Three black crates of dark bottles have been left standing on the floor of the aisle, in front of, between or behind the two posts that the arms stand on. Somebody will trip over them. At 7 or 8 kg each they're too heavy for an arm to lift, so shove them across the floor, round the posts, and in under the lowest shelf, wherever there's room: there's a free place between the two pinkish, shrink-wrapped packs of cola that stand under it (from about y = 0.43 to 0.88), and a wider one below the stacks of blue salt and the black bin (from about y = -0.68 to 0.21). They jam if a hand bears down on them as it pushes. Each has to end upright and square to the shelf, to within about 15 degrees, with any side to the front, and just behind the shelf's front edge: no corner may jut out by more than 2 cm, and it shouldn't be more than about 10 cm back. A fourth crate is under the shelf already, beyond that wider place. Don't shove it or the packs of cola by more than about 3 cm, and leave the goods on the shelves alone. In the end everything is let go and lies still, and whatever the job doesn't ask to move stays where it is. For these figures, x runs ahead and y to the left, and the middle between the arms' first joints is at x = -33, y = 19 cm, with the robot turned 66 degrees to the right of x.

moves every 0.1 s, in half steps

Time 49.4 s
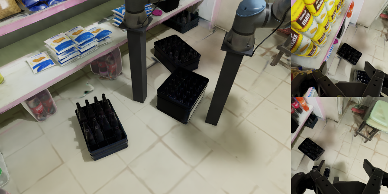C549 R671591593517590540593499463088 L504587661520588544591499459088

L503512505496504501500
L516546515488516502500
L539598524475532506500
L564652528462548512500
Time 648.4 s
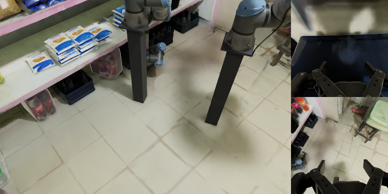C549 R671591593517590540593499463088 L486844686448567554428500431088

L505508495
L505506493
hold
L495496503502500500500
L493494509504498503500
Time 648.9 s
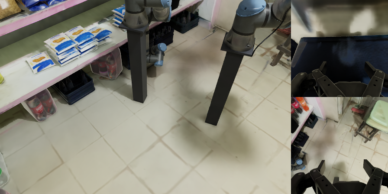C549 R671591593517590540593499463088 L487845686448566554428500431088

L490490513
L490490513
L490490513
L489488517
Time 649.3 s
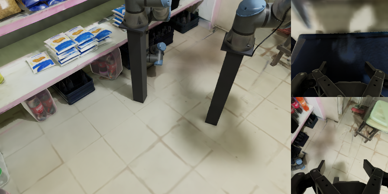C549 R671591593517590540593499463088 L485844687447566554428500430088

L487486518
L500500500500500500500
L500500500
L515504484
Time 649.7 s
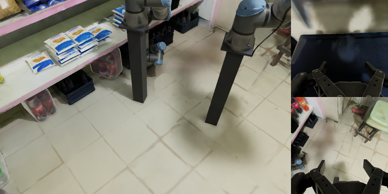C549 R671591593517590540593499463088 L486843686447566554428500430088

L505504493
hold
hold
L502512500
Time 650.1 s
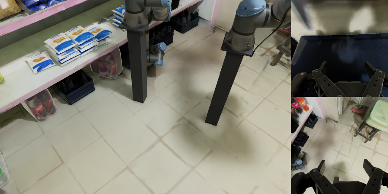C549 R671591593517590540593499463088 L486843686447566554428500430088

L502524498
L502530498
L498516502
L495500507
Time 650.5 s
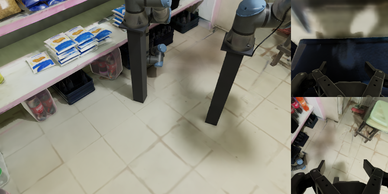C549 R671591593517590540593499463088 L486847686447566554428500430088

L490492511
L490488515
L489488517
L489488517
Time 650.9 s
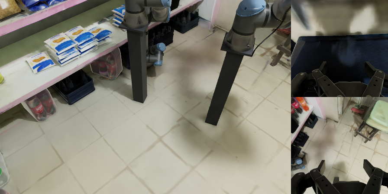C549 R671591593517590540593499463088 L484846688447566554428499431088

L489488517502498500500
L487486518
L500500500500500500500
L500500500
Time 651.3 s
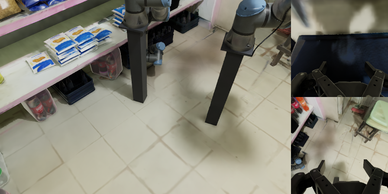C549 R671591593517590540593499463088 L484845688448566554428499431088

L520510479
L512506486
L505504497
L495498503
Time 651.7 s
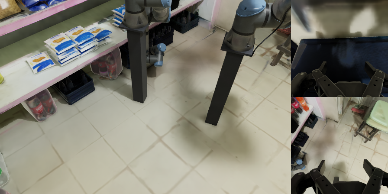C549 R671591593517590540593499463088 L486846686448566554428499431088

L493492509504500501500
L490490513
L490488515
L488490512
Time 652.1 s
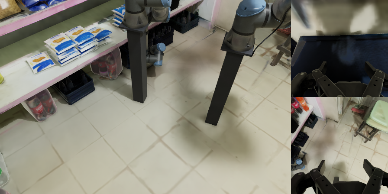C549 R671591593517590540593499463088 L484845687448565555428500431088

L490488515500498500500
L489488517
L489488517
L487486520
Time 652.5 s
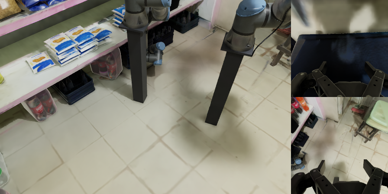C549 R671591593517590540593499463088 L483844688447566554428500430088

L500500500500500500500
L500500500
L507502493
hold
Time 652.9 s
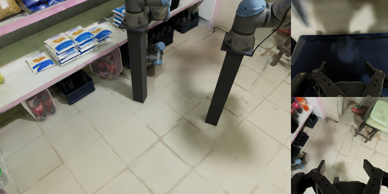C549 R671591593517590540593499463088 L483844688447566554428500431088

hold
L502510502
L502522500504500501500
L502528498
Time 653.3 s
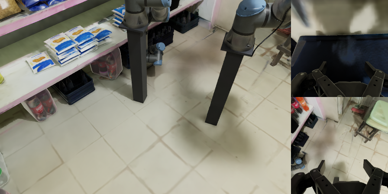C549 R671591593517590540593499463088 L484846689447565555428500430088

L498514500
L495500505
L490492511
L490488515
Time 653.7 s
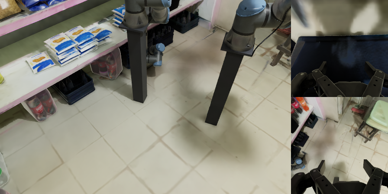C549 R671591593517590540593499463088 L483846689447565555428500431088

L490488515
L487486516500498502500
L485484520
L500500500500500500500
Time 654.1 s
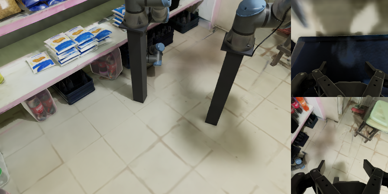C549 R671591593517590540593499463088 L482846690447565554428500431088

L500500500
L512510490
L505506493
L505506493
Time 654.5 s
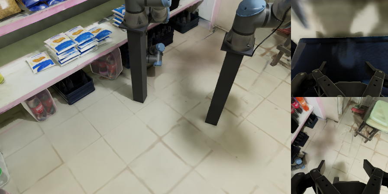C549 R671591593517590540593499463088 L483847689448565555428500431088

L496498501
L493492509502500502500
L490490511
L490488515
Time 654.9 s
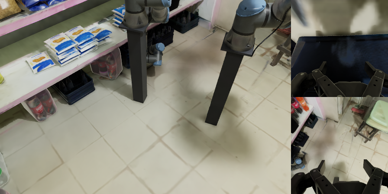C549 R671591593517590540593499463088 L482846690447565555428500431088

L490490513500498500500
L490490515
L487488516
L485484520
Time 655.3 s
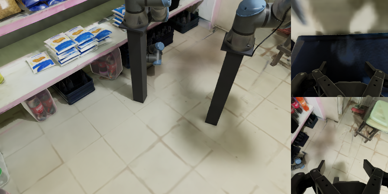C549 R671591593517590540593499463088 L481845690447565554428499431088

L500500500500500500500
L500500500
L514508488
L507508491
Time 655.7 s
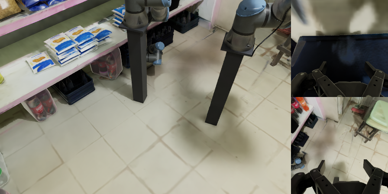C549 R671591593517590540593499463088 L482845690447565554428499431088

L505506491
hold
hold
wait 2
L507500491
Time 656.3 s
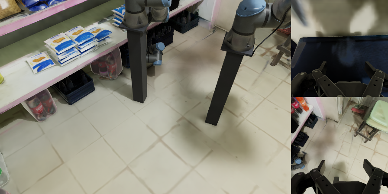C549 R671591593517590540593499463088 L482845689447565554428499431088

L517498482
L524498475
L523494479
L516496486
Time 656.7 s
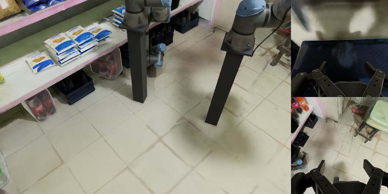C549 R671591593517590540593499463088 L486845686447565554428499431088

L516494486
L519496485
L523494479
L523494479
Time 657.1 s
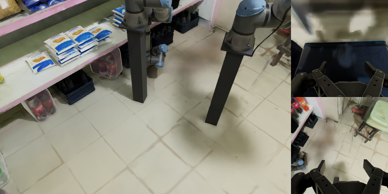C549 R671591593517590540593499463088 L489845682447565554428499431088

L516496486
L518494487
L520492489
L527490484
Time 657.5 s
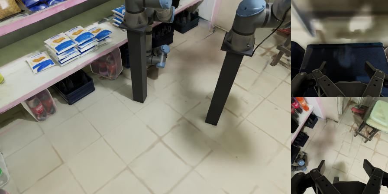C549 R671591593517590540593499463088 L493844679447565554428499431088

L527490484
L527490484
L527490484
L527490484
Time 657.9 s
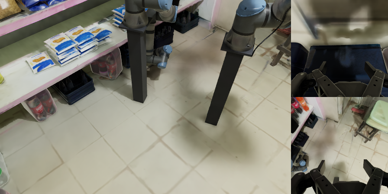C549 R671591593517590540593499463088 L497842675447565554428499431088

L522492487
L522492487
L522492487
L527490484
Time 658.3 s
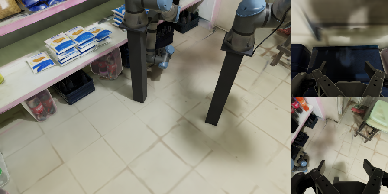C549 R671591593517590540593499463088 L502841672447565554428499431088

L527490484
L527490484
L527490484
L527490484
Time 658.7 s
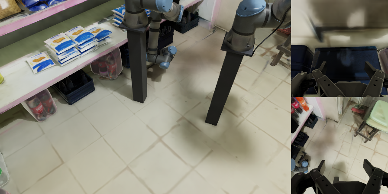C549 R671591593517590540593499463088 L506839669447565554428499431088

L522492487
L522492487
L522490487
L527490484
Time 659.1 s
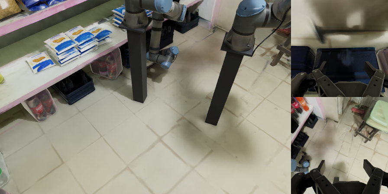C549 R671591593517590540593499463088 L510838666447565554428499431088

L527490484
L529490484
L529490484
L527490484
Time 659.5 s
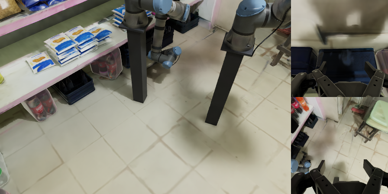C549 R671591593517590540593499463088 L515837663447565554428499431088

L522492487
L520492489
L518492491
L518492489
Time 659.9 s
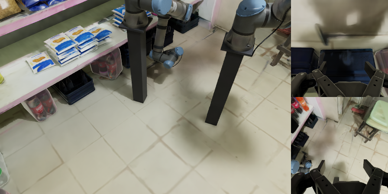C549 R671591593517590540593499463088 L518835660447565554428499431088

L518494491
L517494493
L515494494
L513494494
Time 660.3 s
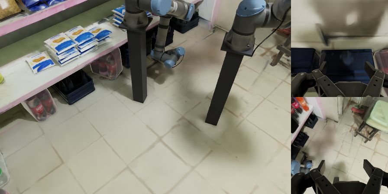C549 R671591593517590540593499463088 L521835659447565554428499431088

L511496496
L511496496
L509496495
L509496495
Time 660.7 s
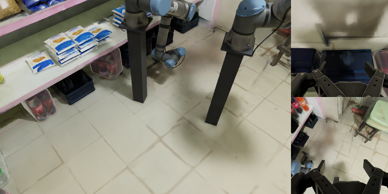C549 R671591593517590540593499463088 L523834657447565554428499431088

L509496497
L508496499
L506496499
L506498499
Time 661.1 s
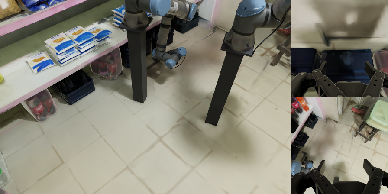C549 R671591593517590540593499463088 L524834657447565554428499431088

L506498499
L506498499
L506496499
L507496497
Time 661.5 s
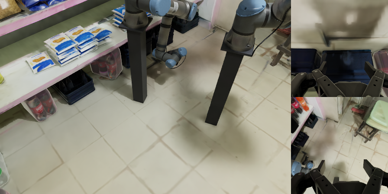C549 R671591593517590540593499463088 L524834656447565554428499431088

L506496499
L506498499
L506498499
L506498499
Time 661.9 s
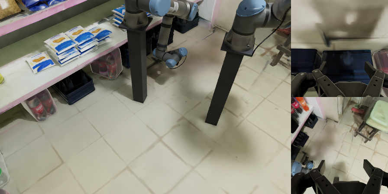C549 R671591593517590540593499463088 L525833655447565554428499431088

L506496499
L504496501
L504498501
hold
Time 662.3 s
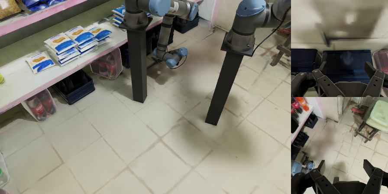C549 R671591593517590540593499463088 L526833655447565554428499431088

hold
hold
hold
hold
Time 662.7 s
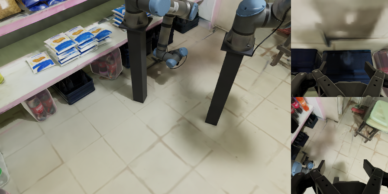C549 R671591593517590540593499463088 L526833655447565554428499431088

hold
hold
hold
hold
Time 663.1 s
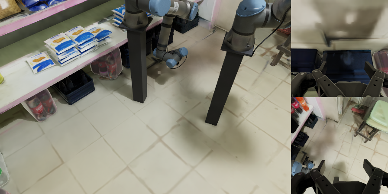C549 R671591593517590540593499463088 L526833655447565554428499431088

hold
hold
hold
hold
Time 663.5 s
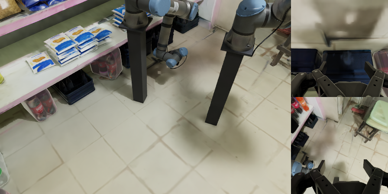C549 R671591593517590540593499463088 L526833655447565554428499431088

done
